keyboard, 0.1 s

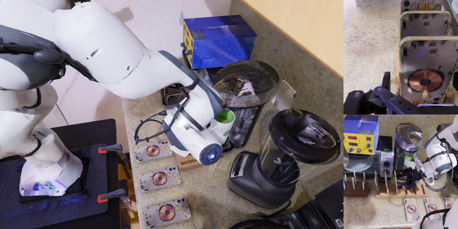R 26 650 567, -23 50 83, 97 3 25, 84. Camera 749, 0 75 66, 100 0 0

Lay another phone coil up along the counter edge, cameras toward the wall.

-
